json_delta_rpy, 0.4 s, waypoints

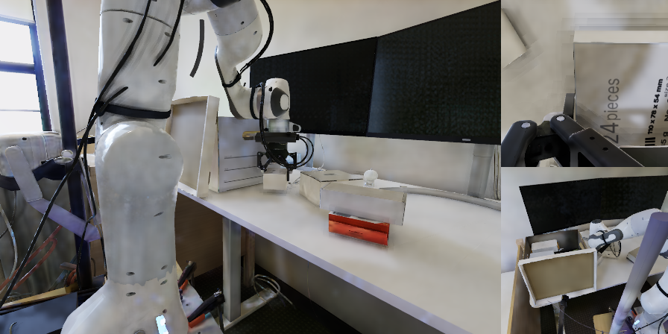R 500 239 39, 2 -1 -100, -68 73 -2, 78. Camera -60 -428 253, 54 82 -19, 83 -55 0

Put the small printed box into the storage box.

{"arm": {"position": {"x": -2.1, "y": 1.1, "z": 9.2}, "rotation": {"roll": 0.2, "pitch": 1.1, "yaw": 0.2}, "grip": 0.89}}
